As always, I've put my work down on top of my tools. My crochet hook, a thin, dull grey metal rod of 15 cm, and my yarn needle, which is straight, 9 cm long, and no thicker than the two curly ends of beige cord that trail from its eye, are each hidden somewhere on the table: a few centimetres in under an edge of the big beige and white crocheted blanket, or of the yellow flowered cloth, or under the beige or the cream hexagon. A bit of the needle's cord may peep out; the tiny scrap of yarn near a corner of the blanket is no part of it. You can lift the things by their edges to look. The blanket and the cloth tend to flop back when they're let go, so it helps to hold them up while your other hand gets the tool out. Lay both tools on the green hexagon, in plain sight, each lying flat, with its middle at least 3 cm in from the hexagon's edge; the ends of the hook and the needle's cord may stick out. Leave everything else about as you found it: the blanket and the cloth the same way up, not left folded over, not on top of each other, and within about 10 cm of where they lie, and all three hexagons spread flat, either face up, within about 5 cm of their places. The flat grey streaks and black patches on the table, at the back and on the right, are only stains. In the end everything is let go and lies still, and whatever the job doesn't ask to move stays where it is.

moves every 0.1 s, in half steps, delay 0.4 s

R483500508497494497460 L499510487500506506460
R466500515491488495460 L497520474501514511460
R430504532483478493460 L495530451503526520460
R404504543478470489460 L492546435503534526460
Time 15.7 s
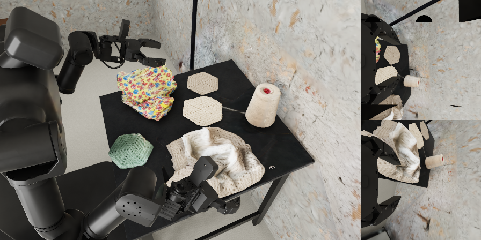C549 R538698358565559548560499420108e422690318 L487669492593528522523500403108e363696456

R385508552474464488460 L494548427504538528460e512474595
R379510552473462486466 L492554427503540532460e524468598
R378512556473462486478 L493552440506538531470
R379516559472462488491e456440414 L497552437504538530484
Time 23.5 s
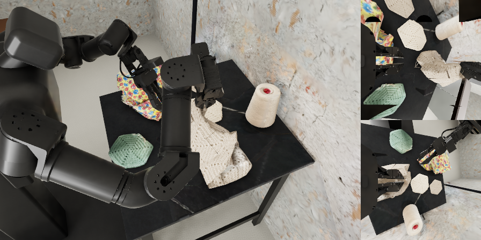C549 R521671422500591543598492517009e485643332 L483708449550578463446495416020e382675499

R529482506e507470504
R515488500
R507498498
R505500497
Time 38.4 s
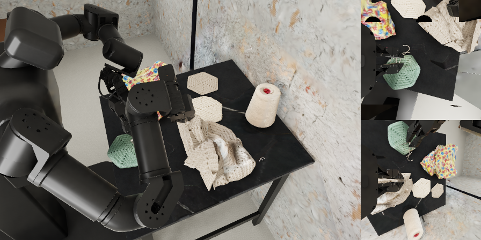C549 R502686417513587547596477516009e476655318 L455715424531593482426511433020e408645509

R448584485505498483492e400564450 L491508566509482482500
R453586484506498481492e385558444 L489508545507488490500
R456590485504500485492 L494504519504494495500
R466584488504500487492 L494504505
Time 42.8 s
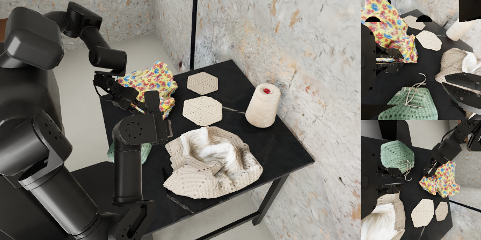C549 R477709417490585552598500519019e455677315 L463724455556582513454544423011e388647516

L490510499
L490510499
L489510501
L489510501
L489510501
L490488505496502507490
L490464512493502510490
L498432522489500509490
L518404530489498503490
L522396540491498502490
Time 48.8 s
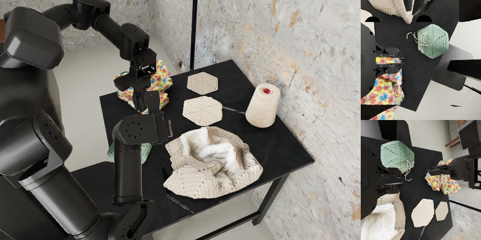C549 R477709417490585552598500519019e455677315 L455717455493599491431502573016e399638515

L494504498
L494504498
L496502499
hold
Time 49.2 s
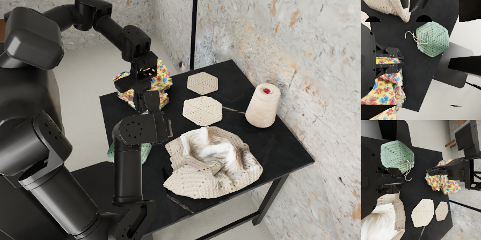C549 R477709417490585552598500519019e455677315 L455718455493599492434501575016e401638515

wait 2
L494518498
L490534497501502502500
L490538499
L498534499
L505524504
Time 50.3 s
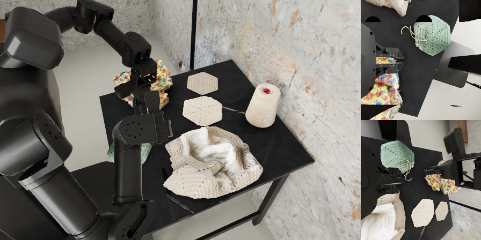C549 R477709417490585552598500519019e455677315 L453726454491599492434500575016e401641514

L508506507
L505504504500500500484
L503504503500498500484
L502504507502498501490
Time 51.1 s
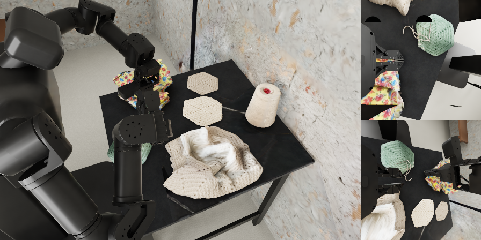C549 R477709417490585552598500519019e455677315 L456728455491599491434501576004e403642513

L500504506
L500504506
L500504506
L500504506
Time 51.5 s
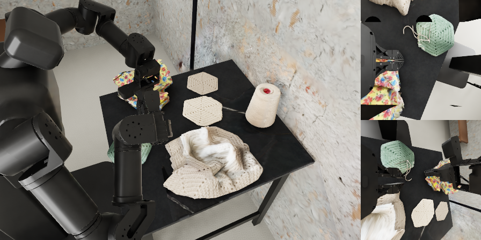C549 R477709417490585552598500519019e455677315 L456728455491599491434501576004e403642513

L500504506
L500504506
L500504506
L500504506
L500504506
L500504506
L500504506
L500504506
L490500499
L480496490
L458496471
L448498458
L439500453
L439500453
L439498453
L437498451
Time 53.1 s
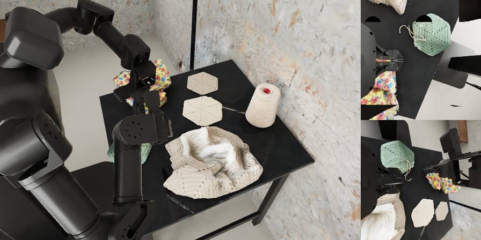C549 R477709417490585552598500519019e455677315 L451727452491599492433500575004e401642514

L447502460
L458504467
L478502483500502500517
L492500493500502500517e494510498
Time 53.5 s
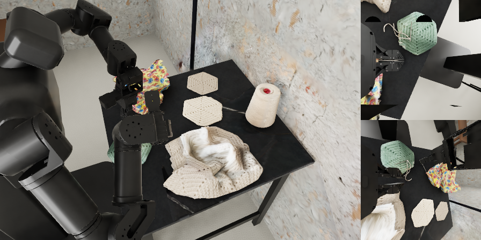C549 R477709417490585552598500519019e455677315 L439727443491599492433500575004e398644514

L500500500500500500514e494508498
L501500498498500499506
hold
hold
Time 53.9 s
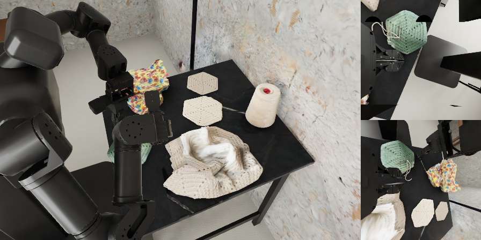C549 R477709417490585552598500519019e455677315 L432728437490599492434500575009e397646514

hold
hold
L517484513494500507500
L531470523490502514500
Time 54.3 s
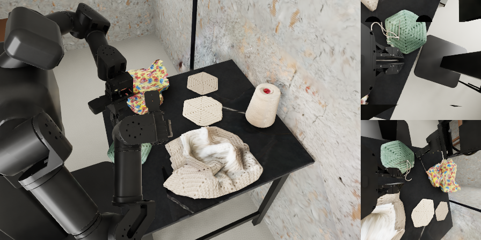C549 R477709417490585552598500519019e455677315 L432728437490599492434500575019e397647513

L557470539487502515500
L562478545484504518500
L563486547485502516500
L558490544488500513500
L534496526494500507500
L516498511
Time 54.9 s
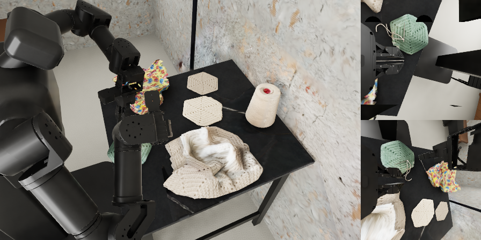C549 R477709417490585552598500519019e455677315 L436723441478596483437499577019e398645514

hold
hold
hold
L501512504500496500500
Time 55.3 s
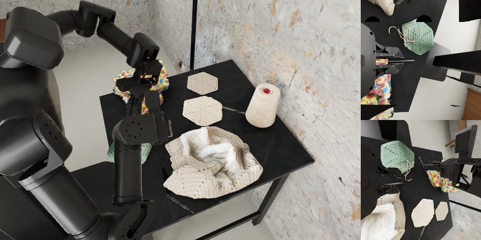C549 R477709417490585552598500519019e455677315 L445722448471593476437500578019e403644512

L502528509500492500500
L498530508501494502500
L493522504
L496514501
L496514501
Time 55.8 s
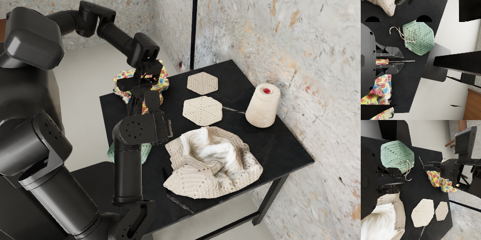C549 R477709417490585552598500519019e455677315 L446723448472593476436501577019e403644512

L496510499500500500481
L494506498500500500481
L496504499500500500487
L496504501
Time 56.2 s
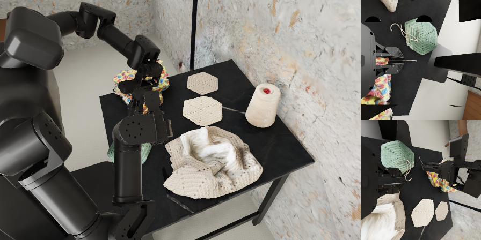C549 R477709417490585552598500519019e455677315 L446726449471593476435500576019e403645512

L496504501
L496504501
L496504501
L496504501
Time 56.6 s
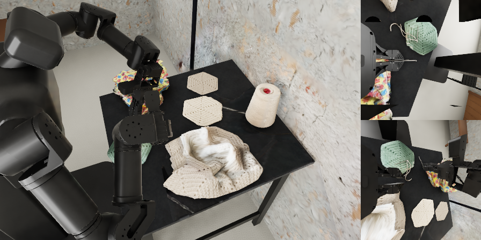C549 R477709417490585552598500519019e455677315 L446727449472593476435500576004e403646511

L496502501
L498502501
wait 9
R501494482 L508496488
R500488463 L518490474
R503480440 L519482462500488500497
R504476430 L516472461500476500497
R505476424 L510468451499464498497
R505476424 L506470443499456496497
R504476422 L498478449499454498497
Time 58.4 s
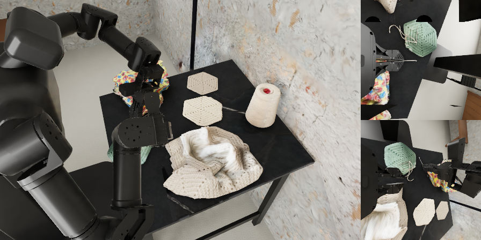C549 R477707412490585552598500519019e454676311 L447726446471593476433499574004e404646511

R506476423e448486441 L494484457498456499497
R504482435 L495490461498454499497
R503486445 L493490458499454498497
R501492469 L491492458499454498497
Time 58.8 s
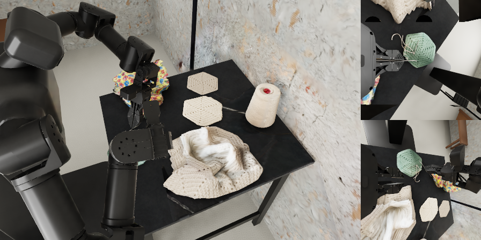C549 R478702398490585552598500519019e449672299 L448722437480593469415499553004e402646512

R501498488 L492492456499454498497
L492492456498454499497
Re503488488 L492490454498454499497
Re503486488 L494490455499454498497e499580454
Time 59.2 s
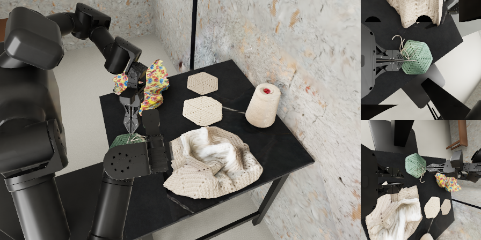C549 R479698387490585552598500519019e441670291 L448722430490593464403499524004e398647513

L492490454497454497497
L493494458492460498497
L495494474496476501497
L508492488502472499497e554468499
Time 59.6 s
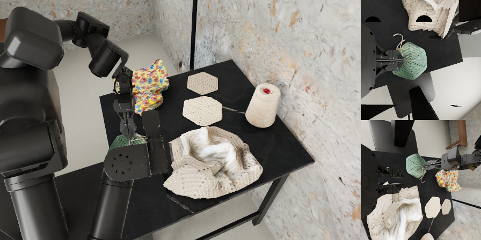C549 R479698385490585552598500519019e441669289 L446722422505593464401500484004e397656509

L513494477505472497497e560480486
L506500458502472499497e550504471
L503506459502476499497e536506475
L501514469502482501497e523502484
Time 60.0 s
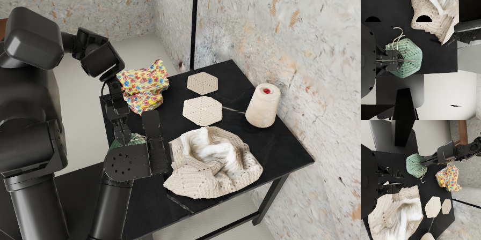C549 R479698385490585552598500519019e441668289 L443723415513592463407498463004e396667502

L504512487502492501497
L504502499
L504500501
hold
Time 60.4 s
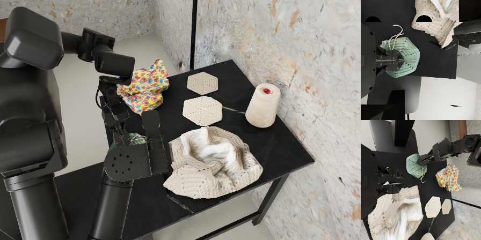C549 R479698385490585552598500518019e441668288 L443724409518593467413500451004e403666499

L504500501
L504498501
L503498503
hold
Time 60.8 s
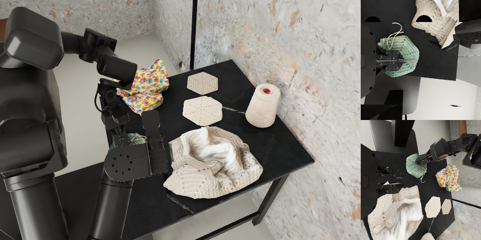C549 R479698385490585552598500518019e441668288 L444725408518593467414500450004e404666498

hold
hold
L502500501501500498517
L502500501500500500517
L500500500500500500514
L501498498498500499506
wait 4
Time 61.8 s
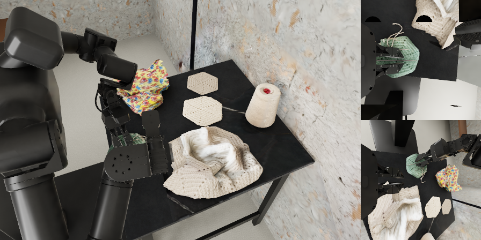C549 R479698385490585552598500518019e441668288 L444726408519593468414500450018e404666498

L500472500
L500444500
R500500500500500500540 L522424531497500495540
R500500500500500500540 L532418561494500492540e479422565
R500500500500500500532 L542414591489498488532e433412587
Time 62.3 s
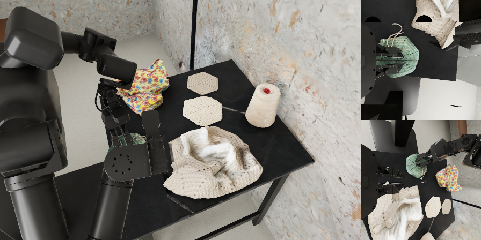C549 R479698385490585552598500518019e441668288 L443725408518593467413499450019e404665499

R500500500500500500515 L545412605487498486514
R500500500500500500505 L534428591489498488500
L526442570492500491500e420432546
L509472534
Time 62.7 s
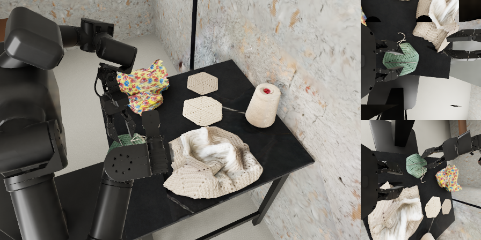C549 R479698385490585552598500518050e441668288 L446711415519591463413498450051e402656506

L503494511
hold
hold
hold
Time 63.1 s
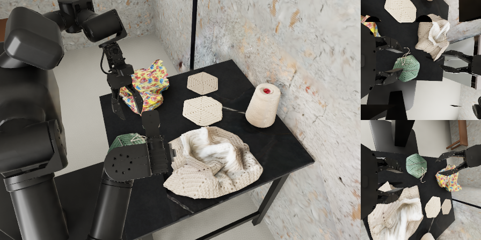C549 R479698385490585552598500518059e441668288 L452698430525587456414499450060e386643518

hold
hold
hold
hold
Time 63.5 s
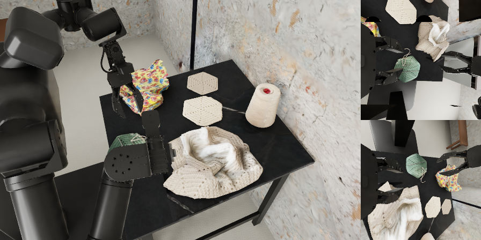C549 R479698385490585552598500518059e441668288 L452698431525587456414500450060e385642518

hold
hold
hold
hold
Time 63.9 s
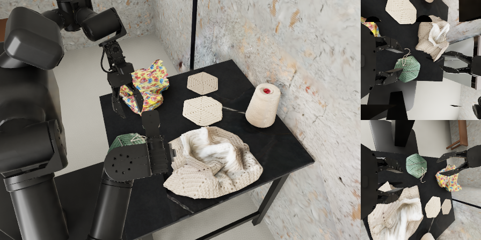C549 R479698385490585552598500518059e441668288 L452698431525587457413500450060e385641518

hold
hold
hold
hold
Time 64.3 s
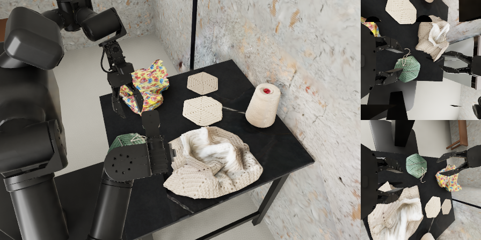C549 R479698385490585552598500518059e441668288 L452698431525587457413500450060e385641518

done
